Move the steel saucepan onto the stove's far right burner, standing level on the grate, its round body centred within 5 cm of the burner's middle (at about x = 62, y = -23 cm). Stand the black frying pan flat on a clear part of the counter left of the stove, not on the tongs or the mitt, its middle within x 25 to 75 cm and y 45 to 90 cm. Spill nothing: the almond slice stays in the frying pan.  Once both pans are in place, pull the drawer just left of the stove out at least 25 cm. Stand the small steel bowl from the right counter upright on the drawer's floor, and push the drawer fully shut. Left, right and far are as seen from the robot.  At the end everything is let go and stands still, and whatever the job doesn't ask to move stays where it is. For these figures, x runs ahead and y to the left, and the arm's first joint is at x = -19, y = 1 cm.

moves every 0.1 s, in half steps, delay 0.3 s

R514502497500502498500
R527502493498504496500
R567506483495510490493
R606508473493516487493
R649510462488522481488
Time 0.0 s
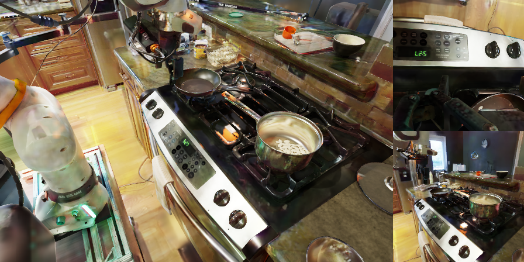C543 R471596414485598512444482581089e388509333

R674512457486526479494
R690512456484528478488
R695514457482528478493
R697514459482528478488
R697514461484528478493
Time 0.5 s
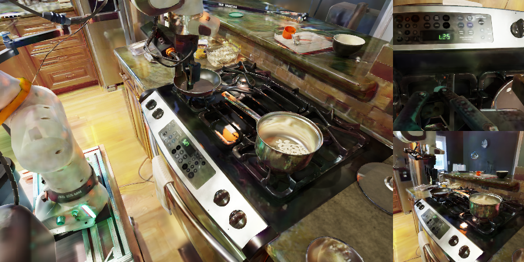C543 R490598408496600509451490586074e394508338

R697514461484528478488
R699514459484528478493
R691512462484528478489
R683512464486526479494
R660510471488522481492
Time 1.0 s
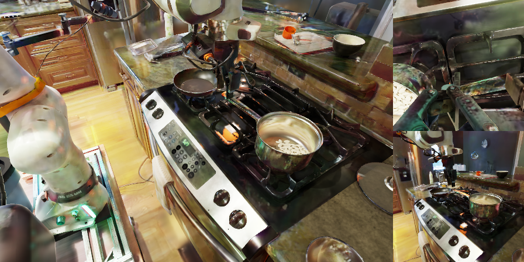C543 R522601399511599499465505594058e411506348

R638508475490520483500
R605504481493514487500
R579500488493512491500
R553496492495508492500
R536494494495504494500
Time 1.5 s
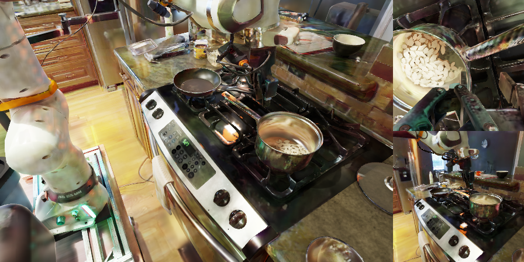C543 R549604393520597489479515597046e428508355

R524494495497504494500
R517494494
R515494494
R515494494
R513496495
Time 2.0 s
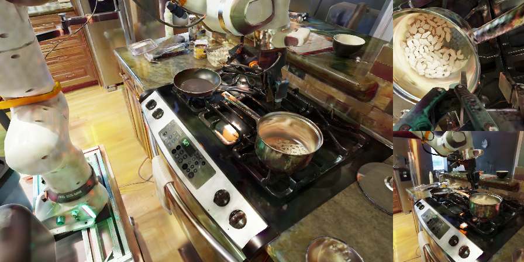C543 R555604392522597487482517597046e433510357

R512498497
R508500499
R504502500
hold
hold
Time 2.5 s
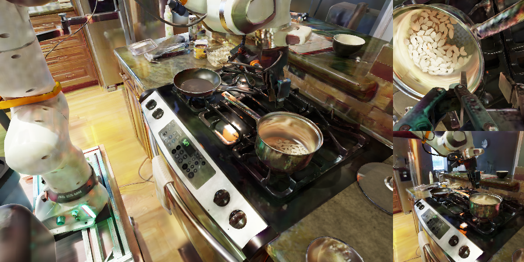C543 R557603391524596486484518597046e434510357

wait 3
R498510502
R498522504
R504550502
R508576499
R510586495
R509588489
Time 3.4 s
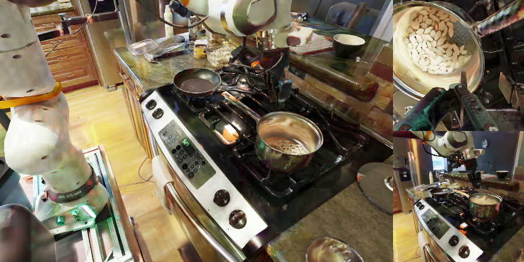C543 R558605392524596486484518597046e435511357

R507566487
R503546490
R497524492500500500460
R493510495500500500460
R491504495500500500460
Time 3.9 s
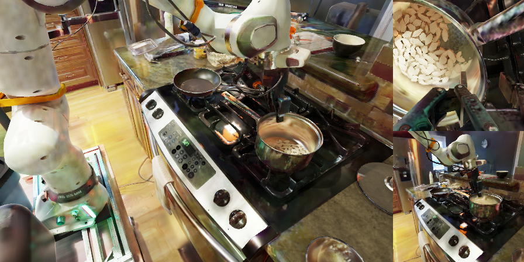C543 R561618391524596486484518597046e441513359

R491502495500500500466
R491502495500500500476
R491502495500500500486
R490496497500498500493
R490488497500498500493
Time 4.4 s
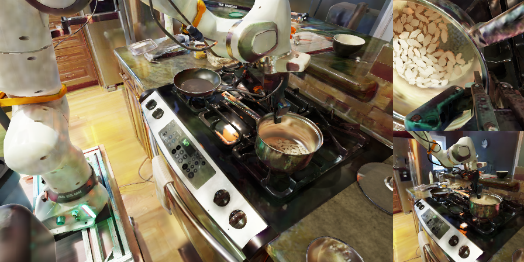C543 R561620391524596486484518597010e442514359

R490470497500498500493
R490452497
R490442497
R490432497
R490434497
R490440497
R490450499
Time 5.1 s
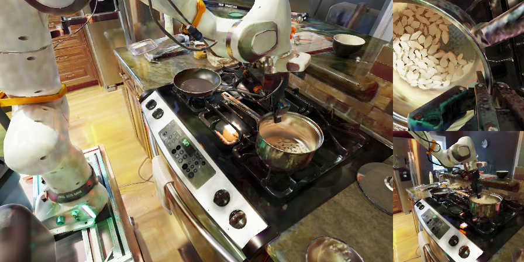C543 R562619391524596486484518597007e442514359

R492456501
R492460501
R494462503
R496470504
R499482506
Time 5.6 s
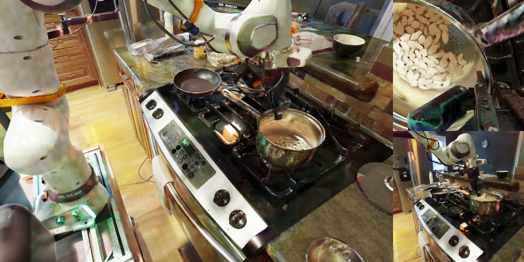C543 R561616390524596486485518597007e440513359

R500496504
R502506502
R504510500
R506510499
R506510499
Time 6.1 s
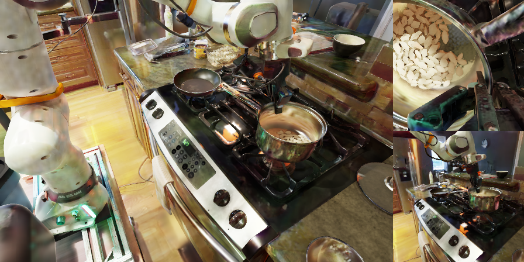C543 R560610390524596486483518597007e437512358

R506508499
R506504499
R506500499
R508498501
R506498501
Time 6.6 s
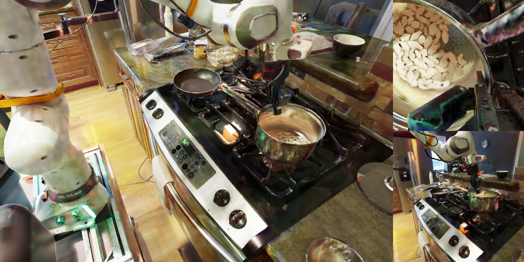C543 R559612390523596486483518597007e438512358

R506498501
hold
hold
hold
hold
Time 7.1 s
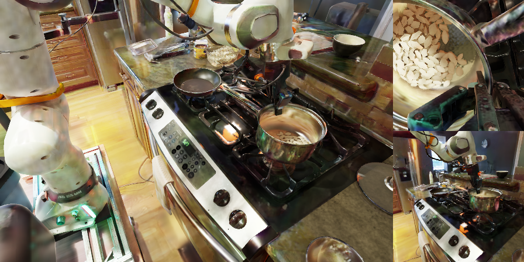C543 R560611390523596486483518597007e438512358

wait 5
R504500504500496500493
R509500507500492500493
R526500517500482500493
R541500528500472500493
R563500542500458502493
R580502552500446502493
R595504560500438500493
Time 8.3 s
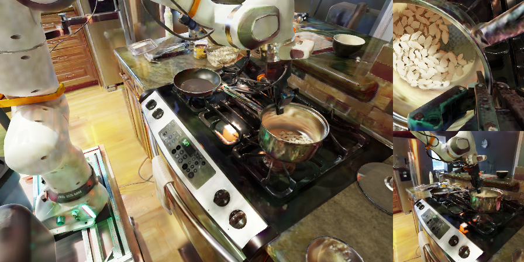C543 R562611391525596487478518596007e440513359

R606504567500432500493
R608506567500432500493
R610504567502432500493
R603504561502438502493
R596504556502442502493
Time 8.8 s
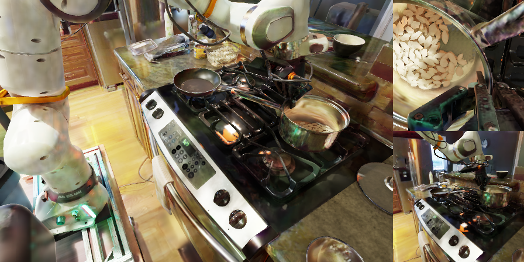C543 R574611400527596496447519582007e449518361

R577518546502452502493
R565532539502462504493
R541542528502476504493
R524544520502486504493
R513534513502492504493
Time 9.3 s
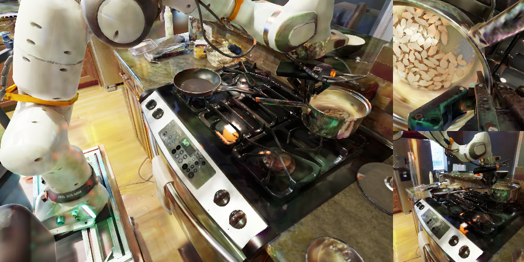C543 R590613410528596506420520557007e462528364

R507522509
R507508509
R503508508
R503508508
R503510508
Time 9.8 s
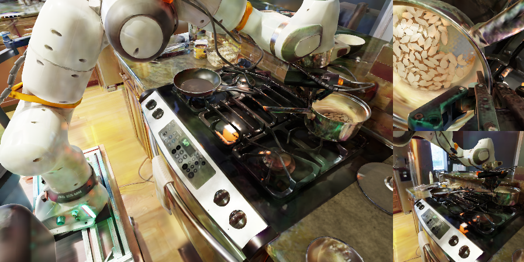C543 R594620412526596507416519550007e467533365

R503508508504500502538
R503508506504500502538
R501508506504500502537
R494520505504500504527
R490528503503500506518
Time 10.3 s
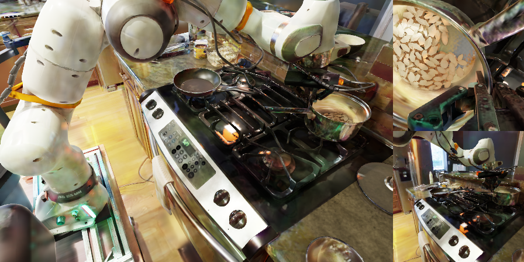C543 R595619412527596507416520550012e467533365

R490528503503500506508
R490530503
R490526501
R492520501
R494510501
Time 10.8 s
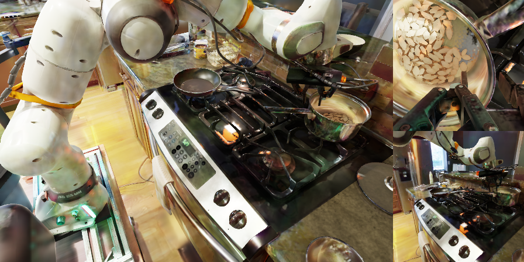C543 R596618412527596508416520550045e468534365

R494502501
R496496500
R496496500
R496496498
R498496498
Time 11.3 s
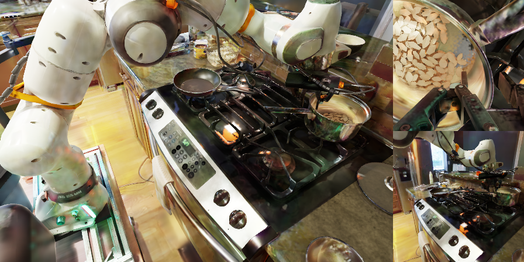C543 R595621413525596509415518550045e469535364

R498496498
R498496498
R498496498
R496496498
R496498498
R496500498
R496502498
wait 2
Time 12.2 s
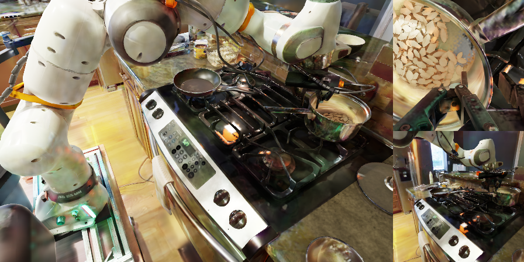C543 R595620413526596509415518550045e468534364

hold
hold
hold
R500488498
R496474496
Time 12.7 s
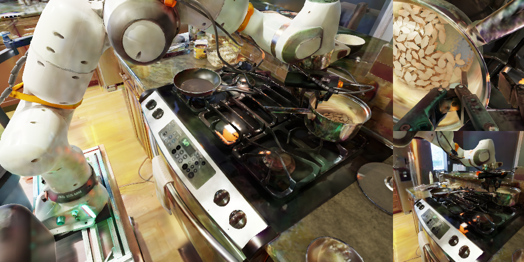C543 R594621413525596509415517550045e468534364

R485440494
R475410489
R437412513501492512500
R401428537501484524500
R371466570504474534500
R359498591504468540500
R356520600505466544500
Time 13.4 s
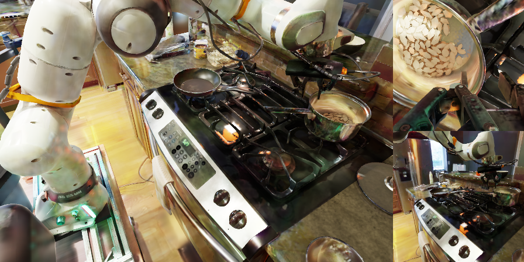C543 R591609414525596511415517549045e464530364

R358528600505464546500
R362528601505464546500
R368526603507464544500
R375526606507464544500
R379524607507464544500
